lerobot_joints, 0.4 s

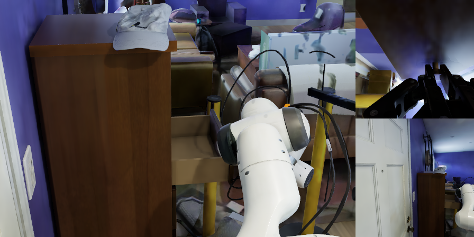R joints -76 56 -25 -88 132 99 -48, 815 123 -56, 62 79 -2, 0 2 100, 16. Camera -639 126 749, 89 11 -44, 12 -99 0
{"j1.pos": -75.8, "j2.pos": 56.5, "j3.pos": -25.2, "j4.pos": -88.3, "j5.pos": 131.5, "j6.pos": 99.0, "j7.pos": -48.2, "grip.pos": 18}

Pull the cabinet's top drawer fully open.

{"j1.pos": -83.2, "j2.pos": 62.9, "j3.pos": -26.6, "j4.pos": -77.9, "j5.pos": 127.1, "j6.pos": 93.2, "j7.pos": -42.4, "grip.pos": 0}
